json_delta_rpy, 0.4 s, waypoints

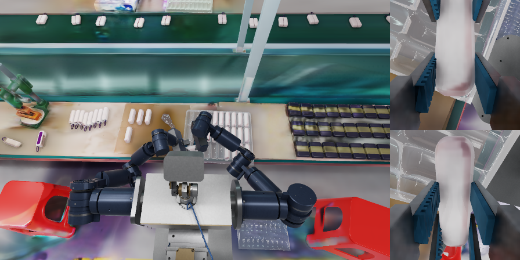R 368 -14 102, -6 16 -99, -95 -30 1, 26. L 353 30 94, 14 -41 -90, -95 -32 0, 28. Camera -129 -46 1243, 47 3 -88, 3 -100 -2

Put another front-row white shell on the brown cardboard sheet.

{"right": {"position": {"x": 0.0, "y": -0.3, "z": 0.9}, "rotation": {"roll": 0.0, "pitch": 0.0, "yaw": -0.1}, "grip": 0.45}, "left": {"position": {"x": 0.1, "y": -0.3, "z": -0.6}, "rotation": {"roll": 0.0, "pitch": 0.1, "yaw": 0.0}, "grip": 0.13}}
